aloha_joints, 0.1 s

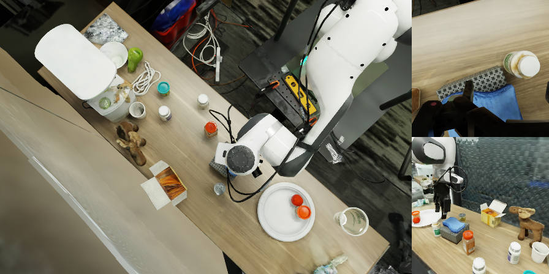R joints 21 9 -12 -124 5 119 12, 482 92 137, -24 2 -97, 11 99 0, 75. Camera 677 96 1165, -12 -15 -98, -78 62 0
[0.359, 0.156, -0.201, -2.164, 0.089, 2.078, 0.208, 0.90]

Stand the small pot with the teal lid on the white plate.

[0.322, 0.130, -0.236, -2.180, 0.058, 2.093, 0.165, 0.91]
